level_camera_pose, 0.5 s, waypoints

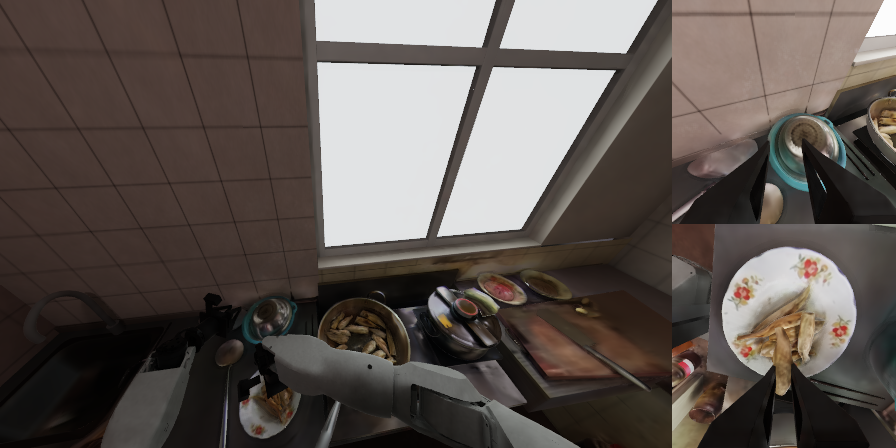R -191 769 256, -6 100 -1, -47 -1 88, 17. L -375 619 429, 24 37 90, 97 -1 -25, 39. Base. Camera 870, 0 51 86, 100 0 0
R452692314494600499453499588017 L406655357524537590597499475039 B500500500

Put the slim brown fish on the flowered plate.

R452693313495600499453499588013 L406655357524537590597499475040
